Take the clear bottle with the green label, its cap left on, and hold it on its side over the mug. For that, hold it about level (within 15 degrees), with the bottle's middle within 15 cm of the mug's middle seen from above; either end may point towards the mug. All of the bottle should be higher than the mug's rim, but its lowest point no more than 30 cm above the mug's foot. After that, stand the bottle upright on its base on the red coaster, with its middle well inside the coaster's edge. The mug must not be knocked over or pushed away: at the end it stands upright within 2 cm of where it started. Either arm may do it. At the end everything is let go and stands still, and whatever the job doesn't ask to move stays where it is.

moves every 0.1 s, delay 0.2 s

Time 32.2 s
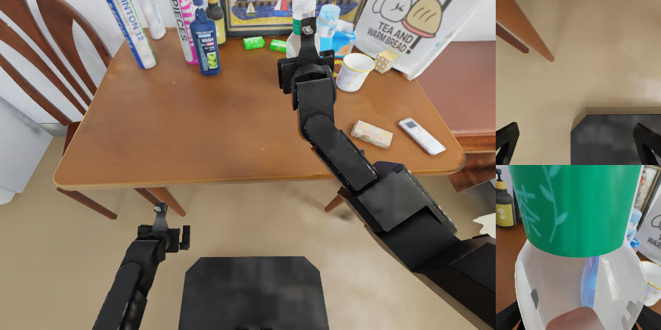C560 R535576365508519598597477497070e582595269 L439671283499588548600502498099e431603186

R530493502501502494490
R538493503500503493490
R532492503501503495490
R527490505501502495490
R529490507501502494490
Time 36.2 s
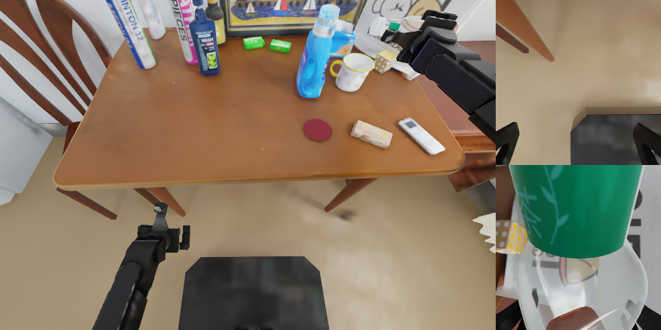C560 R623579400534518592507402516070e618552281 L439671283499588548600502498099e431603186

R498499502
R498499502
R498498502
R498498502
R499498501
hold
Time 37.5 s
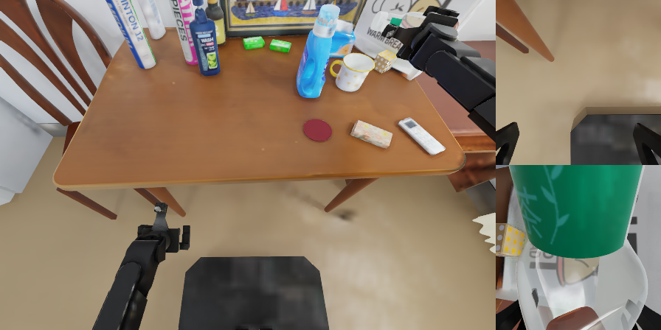C560 R622577400535517592511402514070e617552281 L439671283499588548600502498099e431603186

R470500482507499519490
R471498482507500519490
R470499481506500520490
R468501480506499519490
R464501481506499519490
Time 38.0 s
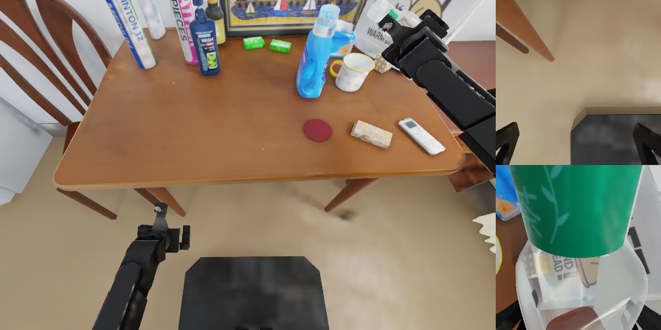C560 R609576393532518593545411501070e618562274 L439671283499588548600502498099e431603186

R464501481506499520490
R465500480506499521490
R465501478506499520490
R465502477506499520490
R463504477505498520490
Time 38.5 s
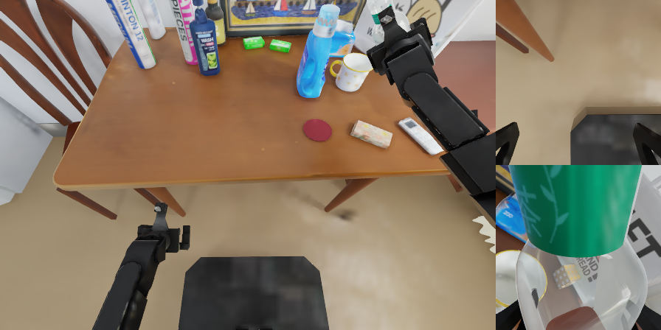C560 R595576385528517594572431492070e614572269 L439671283499588548600502498099e431603186

R463504476505498520490
R475503483503499513490e485522489
R475503482502499512490e484521488
R474503480503499514490
R473505480503498513490
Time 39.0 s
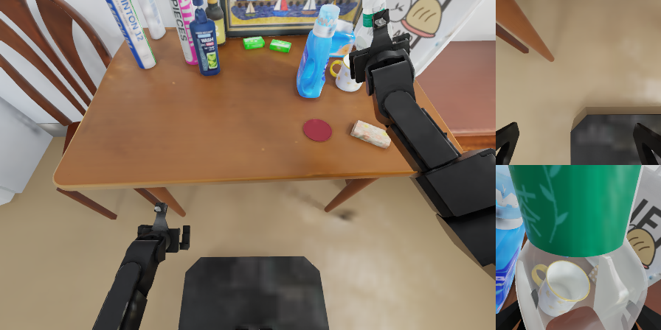C560 R581577377522517596588455487070e607583265 L439671283499588548600502498099e431603186

R471507478502498514490
R472504476502498515490
R472504476502498514490
R473505474502497513490
R476505471502497514490
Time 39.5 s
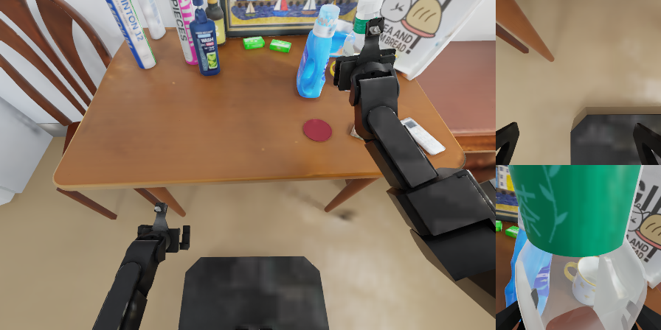C560 R568578368517518597596476487070e599592260 L439671283499588548600502498099e431603186

R475505468502497514490
R481517473501498510490
R487528479501498507490
R494540482499499505490
R498531487497500503490
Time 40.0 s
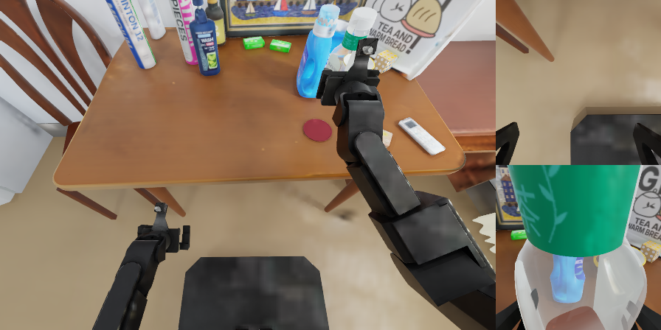C560 R557582358510515598599495491070e592600252 L439671283499588548600502498099e431603186

R501532492496500502490
R502530496e492508484
R503536494497501501490e491508482
R502536493496502502490
R503527495
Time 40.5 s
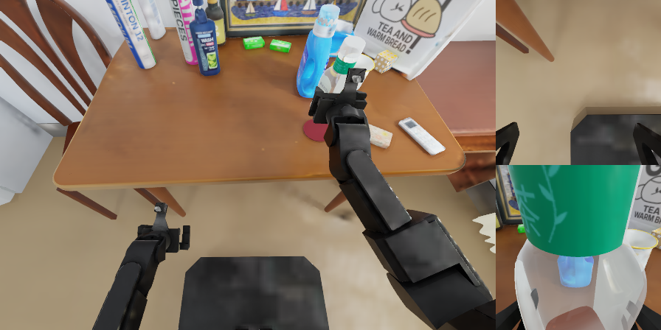C560 R555593355507514599600499493070e589603245 L439671283499588548600502498099e431603186

R502519496
R502518495
R502517495
R502518495
R503517495
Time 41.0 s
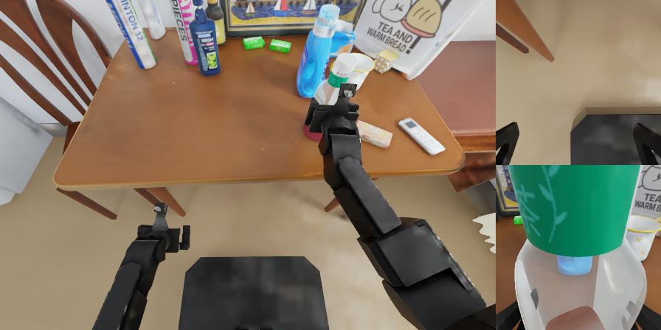C560 R555600355508515599600499492070e587605242 L439671283499588548600502498099e431603186

R503514495
R503514494
R502514495
R502515495
R502512495
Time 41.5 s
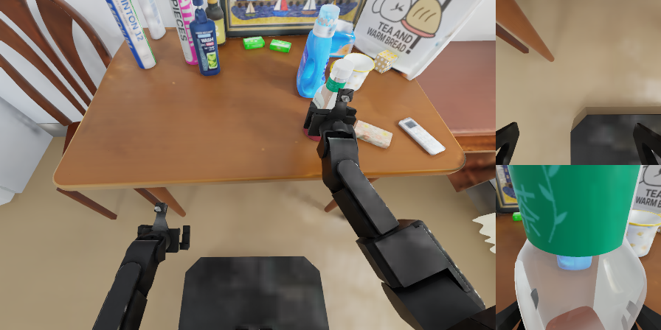C560 R555604355508515599600499492070e587605241 L439671283499588548600502498099e431603186

R503510494
R502508494
R502508494
R502507495
R502507495
R502505496
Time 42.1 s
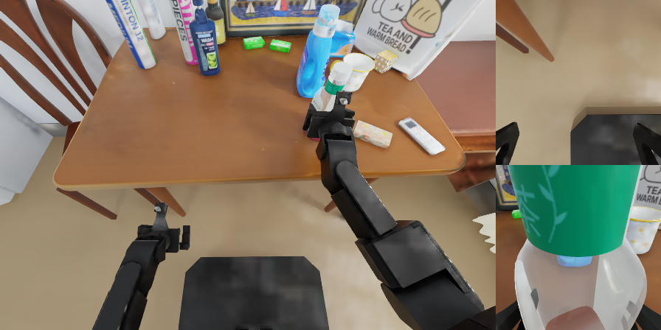C560 R555606354508516598600499492070e586606241 L439671283499588548600502498099e431603186

R501502498
R501502498
R501502498
R500502498
R500502499
R500502499
hold
R500501499500500500531
R500501499500500500531
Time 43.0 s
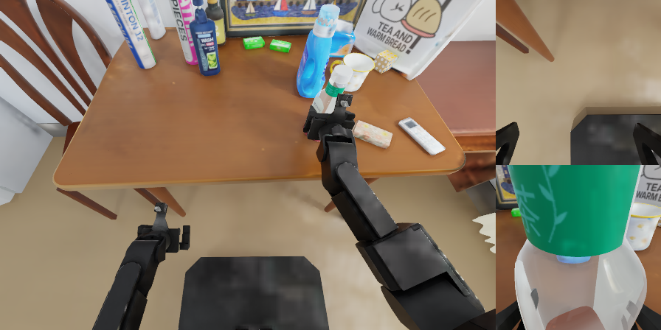C560 R555607354508516598600500492070e586606240 L439671283499588548600502498099e431603186

R500500500500500500523
R500495503501500499505
R500495503
R500495503
R500496502
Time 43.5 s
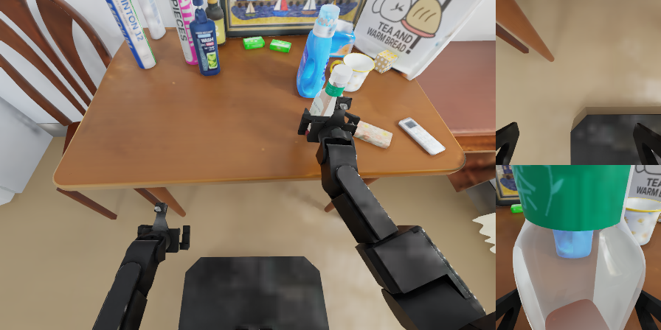C560 R555608352508518598600500492099e586606238 L439671283499588548600502498099e431603186

R499496490
R498495479
R495492466
R494493461
R495490465
R496491479
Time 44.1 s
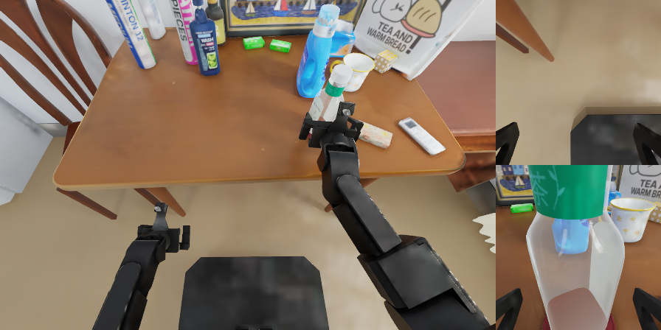C560 R555607345510518598599500490099e587607233 L439671283499588548600502498099e431603186

R495484474
R495475463
R495479470
R495489486502498502500
R499498497
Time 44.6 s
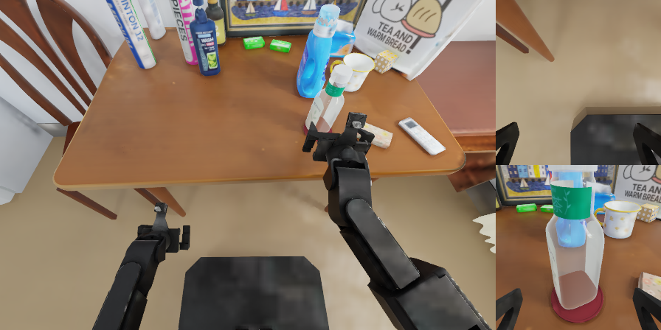C560 R554600332510518598599499490099e589607224 L439671283499588548600502498099e431603186

hold
hold
hold
hold
hold
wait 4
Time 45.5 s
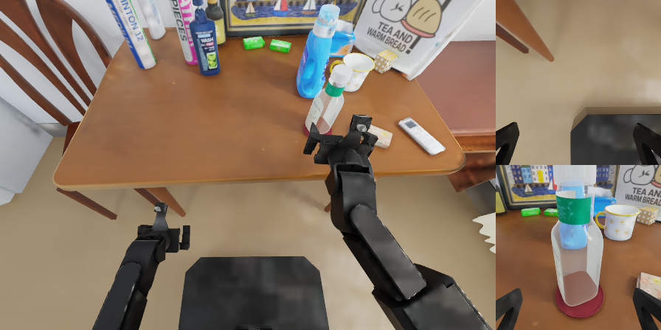C560 R553599330509517598600500491099e589607222 L439671283499588548600502498099e431603186

hold
hold
hold
hold
hold
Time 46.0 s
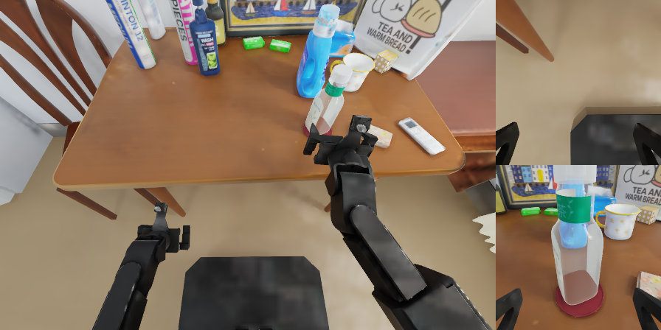C560 R553599330509517598600500491099e590607222 L439671283499588548600502498099e431603186

hold
hold
hold
hold
hold
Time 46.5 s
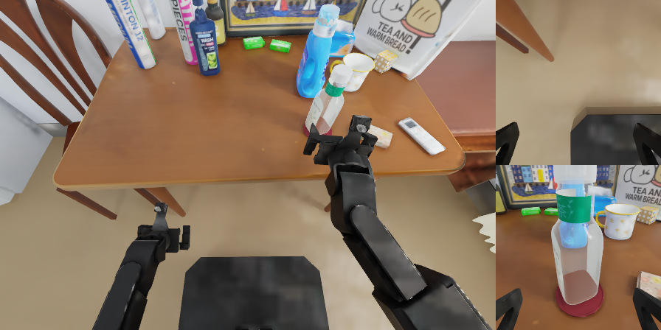C560 R553599330509517598600500491099e590607221 L439671283499588548600502498099e431603186

hold
hold
hold
hold
hold
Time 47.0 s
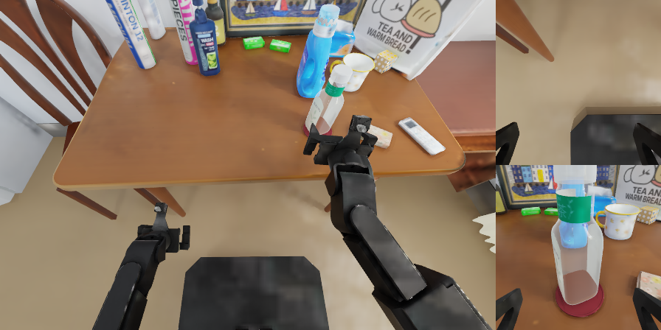C560 R553599330509517598600500491099e590607221 L439671283499588548600502498099e431603186

done
